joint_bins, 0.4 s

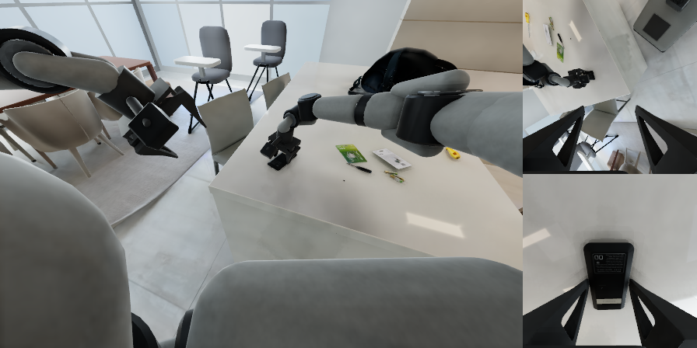R joints -72 9 -73 -51 -15 -13 -69, 595 -28 15, 4 0 -100, 68 74 3, 61. L joints -77 106 -60 -129 5 -42 -53, 360 203 264, 27 -44 -86, -50 70 -51, 79. Torso joints 640. Base. Camera 63 61 459, 71 -1 -71, -2 -100 0

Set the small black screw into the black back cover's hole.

128 129 128 126 130 128 128 210 128 128 128 128 128 128 128 225 128 128 128 128
